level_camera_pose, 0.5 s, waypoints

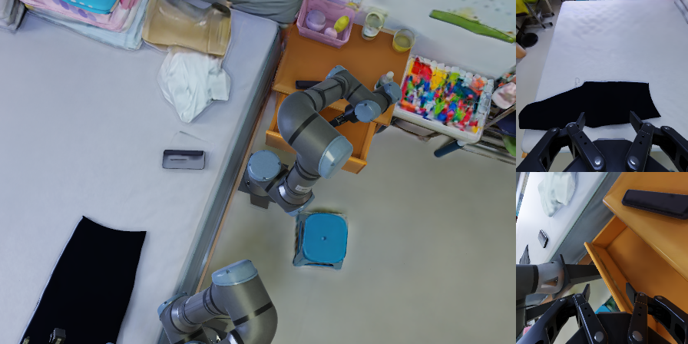R 285 1659 564, -58 80 -12, 66 56 50, 72. L -587 1302 -217, -45 88 16, 34 0 94, 88. Camera 1718, 0 98 22, 100 0 0
R571915391442580488566556550072 L353826196455588516534500594088

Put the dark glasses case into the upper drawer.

R565914429486599495529509595072
